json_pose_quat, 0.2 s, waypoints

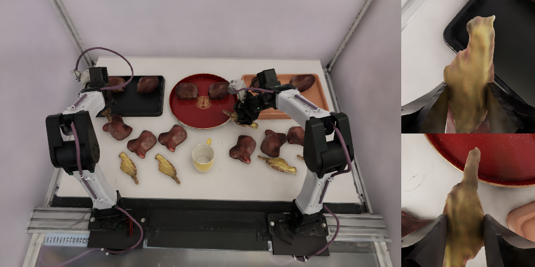R 385 -119 92, 22 63 -74, 93 -38 -5, 40. L 423 432 88, 46 49 -74, 71 -71 -3, 42. Camera -179 12 939, 50 2 -87, 3 -100 -1
{"right": {"position": [0.385, -0.119, 0.092], "rotation": [0.218, -0.779, -0.514, -0.285], "gripper": 0.040}, "left": {"position": [0.423, 0.432, 0.088], "rotation": [0.150, -0.863, -0.352, -0.330], "gripper": 0.042}}

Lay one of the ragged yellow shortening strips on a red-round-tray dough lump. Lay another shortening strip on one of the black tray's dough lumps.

{"right": {"position": [0.438, -0.101, 0.107], "rotation": [0.201, -0.789, -0.482, -0.324], "gripper": 0.037}, "left": {"position": [0.464, 0.436, 0.102], "rotation": [0.155, -0.853, -0.365, -0.340], "gripper": 0.041}}
